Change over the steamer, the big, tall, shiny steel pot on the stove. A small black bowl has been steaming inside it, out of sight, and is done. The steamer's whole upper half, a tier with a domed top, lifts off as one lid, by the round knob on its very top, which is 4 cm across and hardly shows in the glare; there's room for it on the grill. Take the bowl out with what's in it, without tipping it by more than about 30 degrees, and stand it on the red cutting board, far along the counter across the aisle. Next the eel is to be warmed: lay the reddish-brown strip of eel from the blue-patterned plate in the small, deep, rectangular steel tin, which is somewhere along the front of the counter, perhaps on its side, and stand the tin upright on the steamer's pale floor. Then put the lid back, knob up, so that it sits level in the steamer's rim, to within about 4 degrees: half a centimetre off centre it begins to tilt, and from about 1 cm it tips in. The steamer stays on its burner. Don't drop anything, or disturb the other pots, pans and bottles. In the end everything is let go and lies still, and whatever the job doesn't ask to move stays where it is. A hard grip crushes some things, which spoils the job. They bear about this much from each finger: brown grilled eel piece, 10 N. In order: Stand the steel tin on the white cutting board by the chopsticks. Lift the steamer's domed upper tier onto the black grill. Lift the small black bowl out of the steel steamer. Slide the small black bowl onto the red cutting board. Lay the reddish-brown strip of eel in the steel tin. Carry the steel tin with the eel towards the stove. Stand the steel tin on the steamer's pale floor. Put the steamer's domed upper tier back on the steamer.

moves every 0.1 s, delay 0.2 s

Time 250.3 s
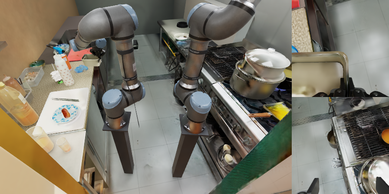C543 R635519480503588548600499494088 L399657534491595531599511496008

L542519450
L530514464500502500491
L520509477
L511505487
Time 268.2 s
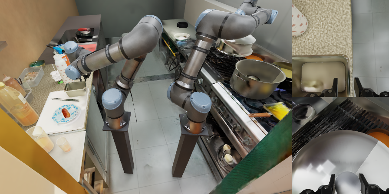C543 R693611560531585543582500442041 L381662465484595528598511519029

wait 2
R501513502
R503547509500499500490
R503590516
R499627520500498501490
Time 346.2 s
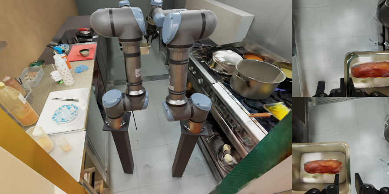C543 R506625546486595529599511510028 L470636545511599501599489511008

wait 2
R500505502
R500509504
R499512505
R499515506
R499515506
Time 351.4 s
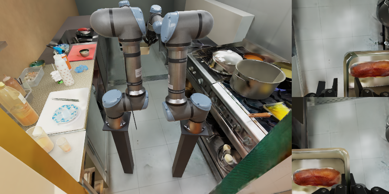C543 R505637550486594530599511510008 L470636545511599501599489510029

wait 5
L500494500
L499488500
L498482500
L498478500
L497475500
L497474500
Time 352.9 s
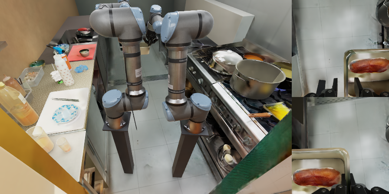C543 R505636550486594530599511510008 L469628545511599501599489511029

L500493500
L500495500
L500497500
L500498500
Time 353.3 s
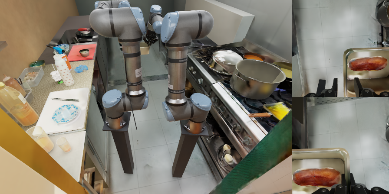C543 R505636550486594530599511510008 L468625545511599501599489511029

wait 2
R504500501
R519500506500503500492
R541500514500506500492
R570500522499510500492
R600501528499514500492
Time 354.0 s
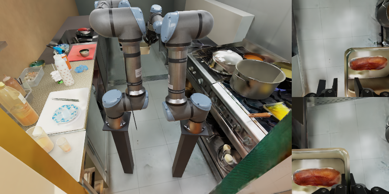C543 R506636551486594530599511510008 L468624545511599501599489510029

R630500530499518500492
R608500523500515500492
R629500520500518500492
R650500513500521500492
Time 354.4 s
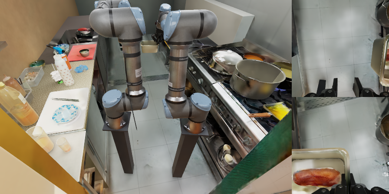C543 R528636557489594531599511499008 L468624545511599501599489510029

R623500509500518500492
R649500501500521500492
R611500498499516500492
R639500488499520500492
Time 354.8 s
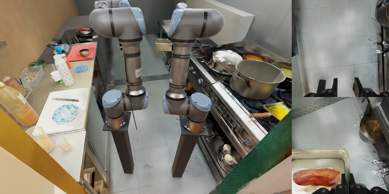C543 R563636561495594533598511482008 L468624545511599501599489510029

R606500488499515500492
R638500475500520500492
R606500478500515500492
R637500463500520500492
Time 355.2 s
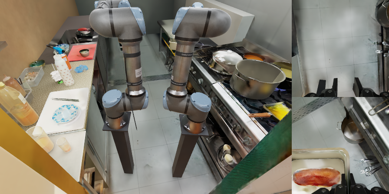C543 R593635559500595533594511468008 L468624545511599501599489510029

R605500469500515500492
R634499451500520500492
R602500459500516500492
R628500439500520500492
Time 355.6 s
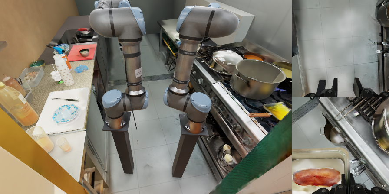C543 R623635551505594532588511454008 L468624545511599501599489510029

R597500450500516500492
R619500429500520500492
R590500443499515500492
R609500422499519501492
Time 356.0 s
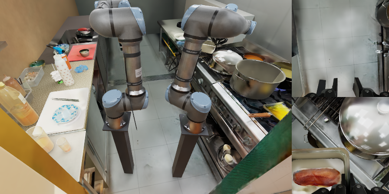C543 R650635538510594531580511441008 L468624545511599501599489510029

R582501439500515501492
R597500418500518501492
R604500401500521500492
R583500417500517500492
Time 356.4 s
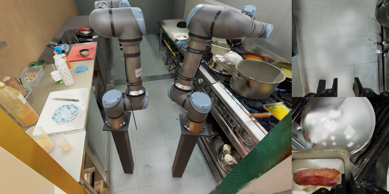C543 R673635522514595529571511430008 L468624545511599501599489510029

R585500405500519500492
R580501400500519500492
R577501396500519500492
R568501399500518500492
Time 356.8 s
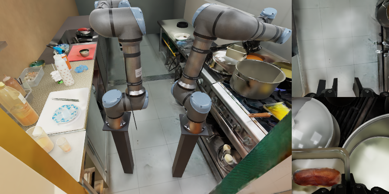C543 R695634499519595527559511420008 L468624545511599501599489510029

R555501412500515500492
R539500433500511500492
R524501456500507500492
R513501475500504501492
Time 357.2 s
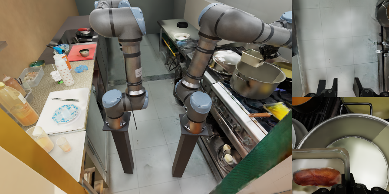C543 R711634476522594524547511412008 L468624545511599501599489510029

R506501487
R503501494
R501501497
hold
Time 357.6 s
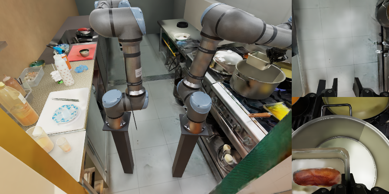C543 R714634470523595523544511411008 L468624545511599501599489510029

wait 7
R502509501
R506535502
R508569502
R506602501
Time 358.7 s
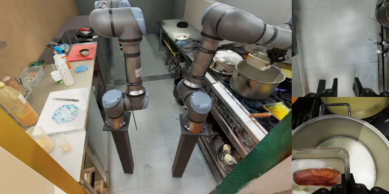C543 R715636470523595523544512411008 L468624545511599501599489510029

R501622500
R494622498
R491602497
R491570497
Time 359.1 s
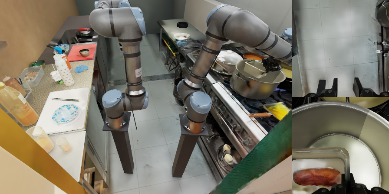C543 R716660470523595523544511411008 L468624545511599501599489510029

R493542498
R496522499
R497511499
R499504499
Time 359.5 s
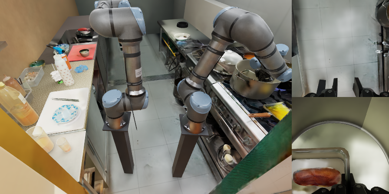C543 R714676470522595523544511411008 L468624545511599501599489510029

hold
R500497500
R501496500
R501496500
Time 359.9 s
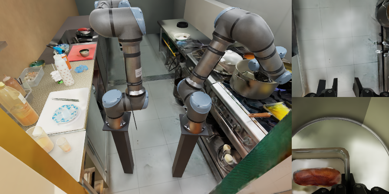C543 R714678469522595523544512411008 L468624545511599501599489510029

R501496500
R501496501
R501497501
hold
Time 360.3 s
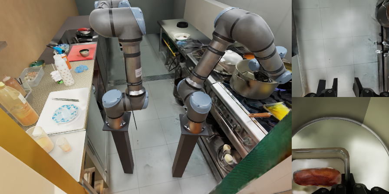C543 R714678469522595523544512411008 L468624545511599501599489510029

hold
hold
R499502500
R499504500
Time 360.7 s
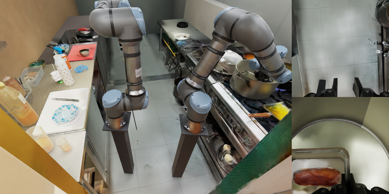C543 R714677469523595523544512411008 L468624545511599501599489510029

R500505500
R499506500
R499507500
R499507499
R499507499
R499506499
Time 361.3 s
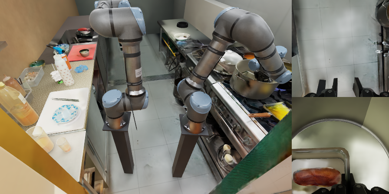C543 R714678470523595523544511411008 L468624545511599501599489510029

R499506499
R499506499
R499507499
R499507499
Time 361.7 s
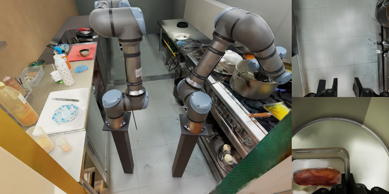C543 R714679470523595523544511411008 L468624545511599501599489510029

R499506499
R499505499
R500504499
R500503500
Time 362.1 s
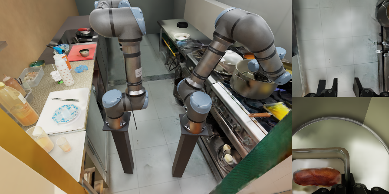C543 R714680470523595523544511411008 L468624545511599501599489510029

R500502500
R500502500
hold
R500500500500500500540
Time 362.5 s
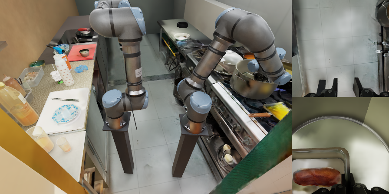C543 R714681470522595523544512411008 L468624545511599501599489510029

R500499500500500499540
R500499500500500499540
R500499500500500499540
R499499500500500500540
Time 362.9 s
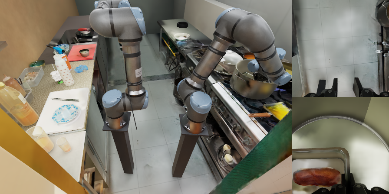C543 R714681470523595523544511411018 L468624545511599501599489510029

R500499500500500500532
R500499500500500500518
R500500500500500500518
R500500500500500500510
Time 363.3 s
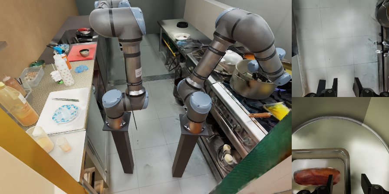C543 R714681469523594523544511411056 L468624545511599501599489510029

hold
hold
hold
hold
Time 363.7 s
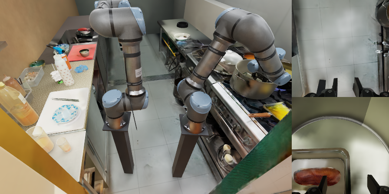C543 R714681469523594523544511411066 L468624545511599501599489510029

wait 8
R498495500499498500500
R494479501498493500500
R487457502496486499500
R478432502494478499500
R467412502492472498500
R457400500491468498500
R450398498491467498500
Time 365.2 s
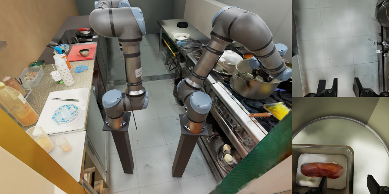C543 R711672470521595523553509415066 L468624545511599501599489510029

R449407496492469499500
R457426496494475499500
R470450497496483499500
R481470498497490500500
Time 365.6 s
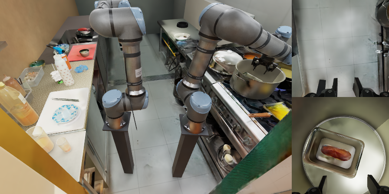C543 R699647470516597520575502434066 L468624545511599501599489510029

R490484499498495500500
R495492499
R498496500
R500497500
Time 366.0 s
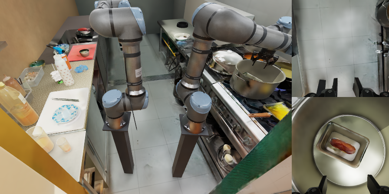C543 R695640469514597519580500440066 L468624545511599501599489510029

hold
hold
hold
hold
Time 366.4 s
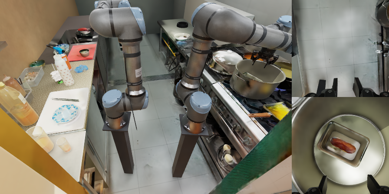C543 R694639469514597519581500441066 L468624545511599501599489510029

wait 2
R503501510501500499500
R511502540503500496500
R519504584505499493500
R520509636509498489500
R516508620508498491500
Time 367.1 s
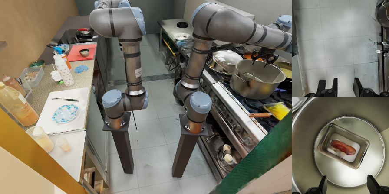C543 R696639474516597520581499441066 L468624545511599501599489510029

R505513654511498490500
R499511617509498493500
R484516646512498492500
R484513611510498494500
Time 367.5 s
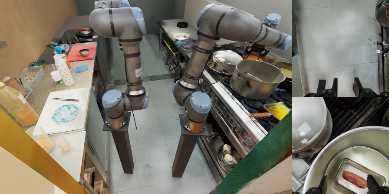C543 R700641507524593528581497442066 L468624545511599501599489510029

R470517632512498494500
R474514599510498496500
R465516607511498497500
R466515590509498498500
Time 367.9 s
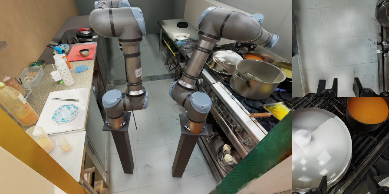C543 R696644537528589536582497443066 L468624545511599501599489510029

R473512567507499499500
R481509543504499499500
R489506524
R494504511
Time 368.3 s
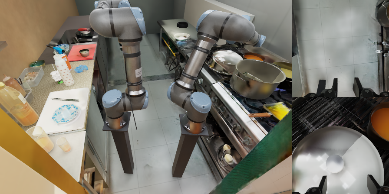C543 R689647556529585543583500444066 L468624545511599501599489510029

R497502505
R499502502
hold
hold
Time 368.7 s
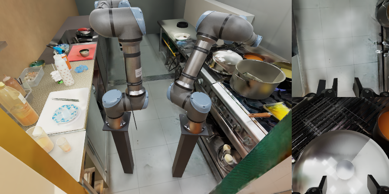C543 R688648559530585544583500444066 L468624545511599501599489510029

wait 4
R502505502
R504510505
R505514507
R507517509
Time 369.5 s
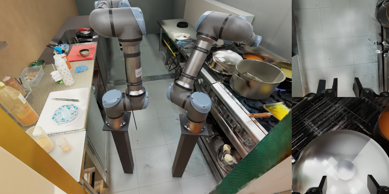C543 R688649560529585544583500444066 L468624545511599501599489510029

R507518510
R506518510
R505515509
R504514508
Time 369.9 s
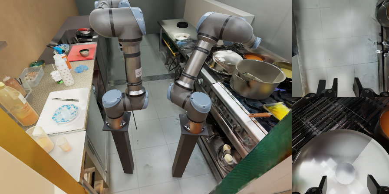C543 R690653562529585544583500444066 L468624545511599501599489510029

R504513508
R504512508
R504512507
R503511507
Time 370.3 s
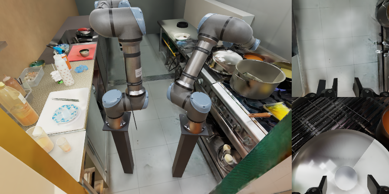C543 R691656563529585544583500444066 L468624545511599501599489510029

R502508505
R502507505
R502507504
R501505503500500500460
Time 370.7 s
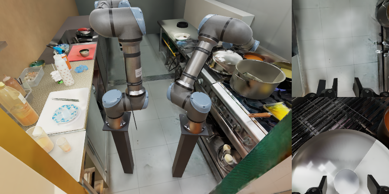C543 R692659565529585544583500444066 L468624545511599501599489510029

R501503503500500500460
R500502502500500500460
hold
R500500501501500500460
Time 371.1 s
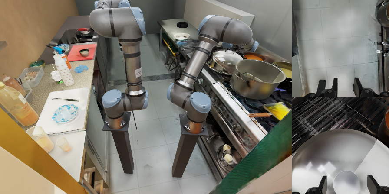C543 R692660565529585544583500444060 L468624545511599501599489510029

R500500501501500500460
R500500501501500500460
R499500500500500500460
hold
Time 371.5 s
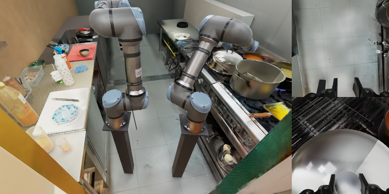C543 R692660566530585544583500444041 L468624545511599501599489510029

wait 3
R500494500
R500488500
R500482500
R501481501
R501481501
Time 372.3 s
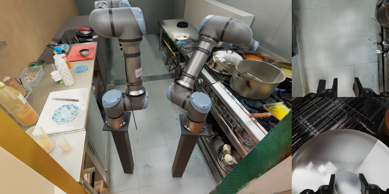C543 R692660565529586543583500444041 L468624545511599501599489510029

R502484502
R501489502
R502491502
R502492502
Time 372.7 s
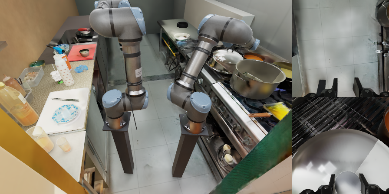C543 R692657565529586543583500444041 L468624545511599501599489510029

R502493502
R502493502
R501495501
R501497501
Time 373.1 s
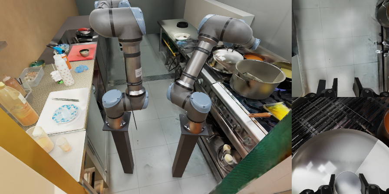C543 R692656565529585543583500444041 L468624545511599501599489510029

hold
hold
hold
hold
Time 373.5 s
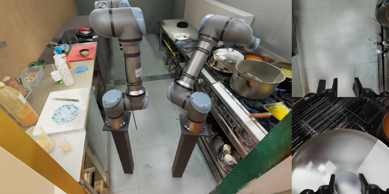C543 R692655566530585544583500444041 L468624545511599501599489510029

hold
R501492499
R504468498499501501490
R507434496498501501490
R509400491497502501490
R506377484496502500490
R504399485496501500490
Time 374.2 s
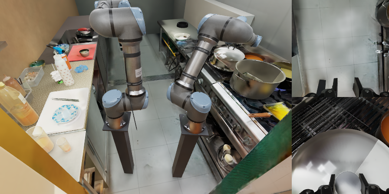C543 R693645566529586543583500444041 L468624545511599501599489510029

R499403481496501500490
R497424482497501500490
R497446486
R498465490
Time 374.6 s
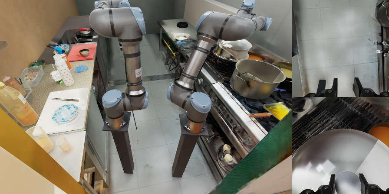C543 R694620562530587540582498443041 L468624545511599501599489510029

R499481494
R500491497
R500496498
R500498499
